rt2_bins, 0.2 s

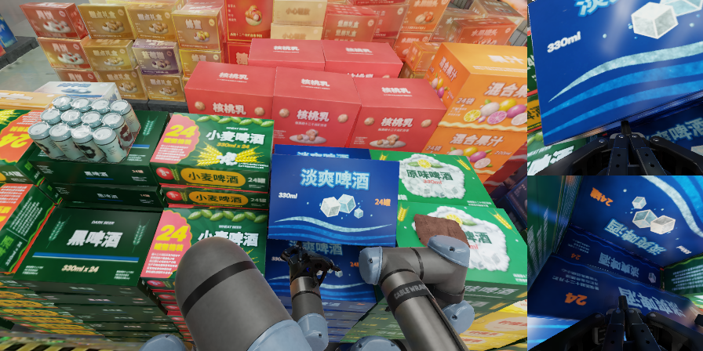R 310 -297 1081, 78 31 -55, -46 88 -15, 0. L 325 -101 1075, 92 -3 -38, -17 -93 -32, 0. Camera -88 29 1857, 67 -1 -74, 1 -100 2

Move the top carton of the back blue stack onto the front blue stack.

0 126 128 124 128 126 131 254 126 129 124 128 128 128 255
